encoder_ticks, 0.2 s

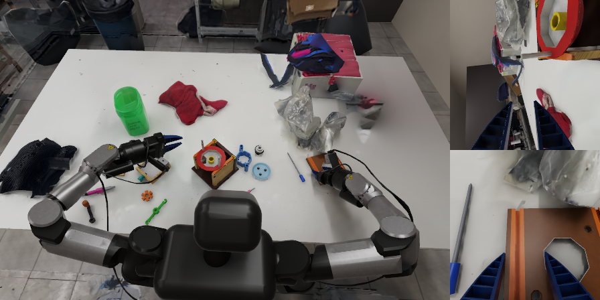R joints -87 -107 109 -97 34 -19 41, 460 -439 16, 67 23 -71, 33 -94 0, 49. L joints 108 116 109 -108 2 -28 88, 466 191 206, 56 -77 -31, -20 23 -95, 27. Camera -130 -32 1051, 55 3 -83, 5 -100 0
1056,828,3284,944,2440,1831,2509,49,3278,3363,3291,814,2076,1726,3052,27

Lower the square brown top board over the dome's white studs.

1060,804,3285,927,2421,1831,2480,6,3318,3337,3299,811,2191,1704,3168,27
